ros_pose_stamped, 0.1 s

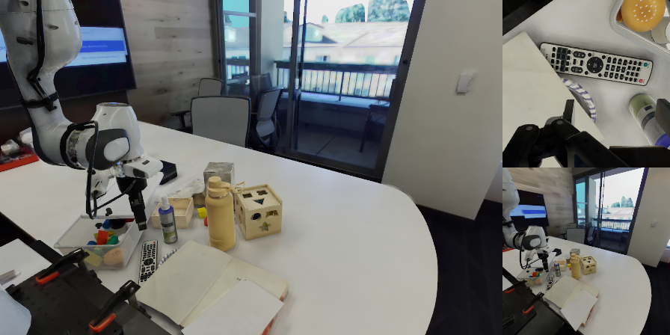R 380 64 179, 1 3 -100, 54 84 3, 79. Camera 4 -539 653, 77 46 -43, 51 -86 -1
pose: {position: {x: 0.3797, y: 0.0643, z: 0.1793}, orientation: {x: -0.282, y: -0.959, z: -0.017, w: 0.000}}
gripper: {position: 0.0786}

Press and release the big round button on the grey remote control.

pose: {position: {x: 0.3718, y: 0.0618, z: 0.1862}, orientation: {x: -0.277, y: -0.961, z: -0.016, w: 0.006}}
gripper: {position: 0.0873}
